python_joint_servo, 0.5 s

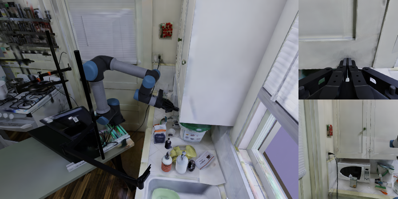R joints -58 -89 -99 -192 -102 176, 233 -528 369, 67 -66 -34, -71 -71 0, 1. Camera -435 -1085 1055, 50 64 -58, 79 -62 0
arm.servo_j([-1.011, -1.555, -1.733, -3.354, -1.785, 3.064])
arm.gripper.move(0.001)

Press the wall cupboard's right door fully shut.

arm.servo_j([-1.007, -1.561, -1.724, -3.351, -1.781, 3.066])
